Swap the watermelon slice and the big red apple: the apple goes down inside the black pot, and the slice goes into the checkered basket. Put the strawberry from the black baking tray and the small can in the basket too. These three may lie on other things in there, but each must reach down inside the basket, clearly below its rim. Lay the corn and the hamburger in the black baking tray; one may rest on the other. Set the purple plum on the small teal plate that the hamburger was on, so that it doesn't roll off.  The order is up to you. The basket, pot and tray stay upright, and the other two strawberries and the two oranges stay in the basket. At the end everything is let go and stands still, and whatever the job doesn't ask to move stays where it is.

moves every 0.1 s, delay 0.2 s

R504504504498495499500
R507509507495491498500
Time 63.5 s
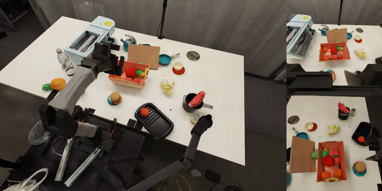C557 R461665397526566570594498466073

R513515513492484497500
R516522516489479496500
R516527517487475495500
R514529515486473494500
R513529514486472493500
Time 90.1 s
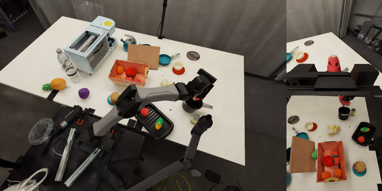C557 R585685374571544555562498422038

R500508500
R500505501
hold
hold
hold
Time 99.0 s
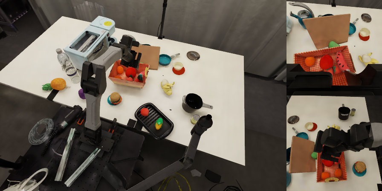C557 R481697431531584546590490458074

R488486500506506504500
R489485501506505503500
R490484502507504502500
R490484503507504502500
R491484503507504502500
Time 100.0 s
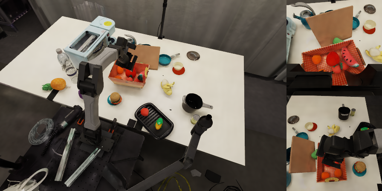C557 R473699430528584546587498451074

R500483502505502500500
R500485501504501500500
R500490501
R500496501
hold
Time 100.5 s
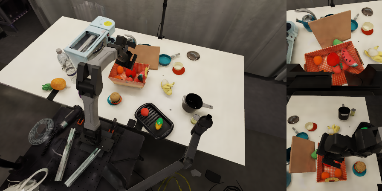C557 R473695431529583548586499450074

R500502500
R500502500
R500502500
R500502500
R500502500
R500502500
R500502500
R500502500
R500502500
R503512508
R506523515
R510534523499501500500
R511541528
R509529522
R509523519
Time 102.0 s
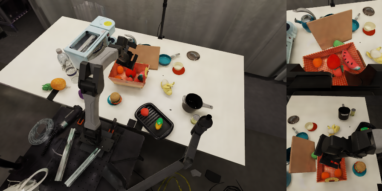C557 R474700434529583547586499449074

R509518519504501499500
R509520519505501498500
R507525514504501499500
R505521507
R504516503
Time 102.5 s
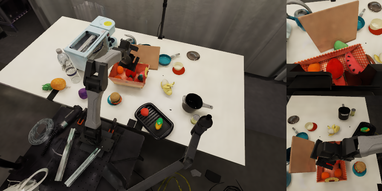C557 R476710440529583548586499449074

R503513500
R503513499
R502514497
R502514497
R502514496
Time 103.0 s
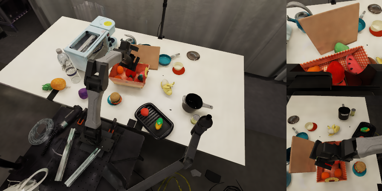C557 R477711442530581550586500449074

R502510497
R501505498499500500495
R500501499499500500495
R499498500500500500490
R499498501500500500490
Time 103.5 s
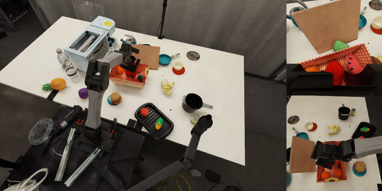C557 R477715441529582548586500449069

R499498501500500500490
R499498501500499500490
R499498501500499500495
R499498500500499500490
R499498500500500500495
